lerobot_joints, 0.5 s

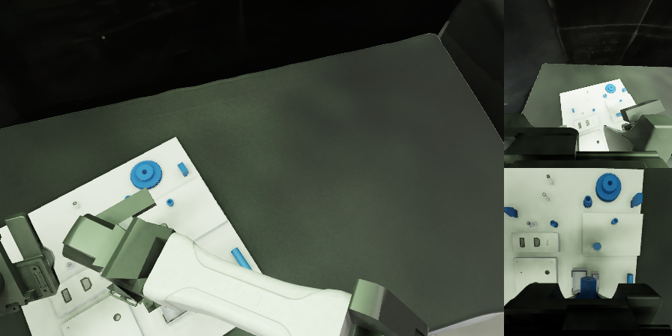R joints 50 124 108 -63 9 33, 279 81 80, 24 5 -97, 27 -96 2, 29. L joints -1 71 70 -41 0 0, 332 244 230, 74 -1 -67, -2 -100 0, 74. Camera 140 -7 754, 41 -12 -90, -29 -96 0
{"right_j1.pos": 50.1, "right_j2.pos": 124.4, "right_j3.pos": 108.3, "right_j4.pos": -62.8, "right_j5.pos": 8.9, "right_j6.pos": 33.4, "right_grip.pos": 39, "left_j1.pos": -0.8, "left_j2.pos": 71.2, "left_j3.pos": 70.5, "left_j4.pos": -41.4, "left_j5.pos": 0.4, "left_j6.pos": -0.2, "left_grip.pos": 100}

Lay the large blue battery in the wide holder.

{"right_j1.pos": 51.6, "right_j2.pos": 127.5, "right_j3.pos": 112.7, "right_j4.pos": -64.0, "right_j5.pos": 8.0, "right_j6.pos": 35.8, "right_grip.pos": 0, "left_j1.pos": -0.8, "left_j2.pos": 71.2, "left_j3.pos": 70.5, "left_j4.pos": -41.4, "left_j5.pos": 0.4, "left_j6.pos": -0.2, "left_grip.pos": 100}
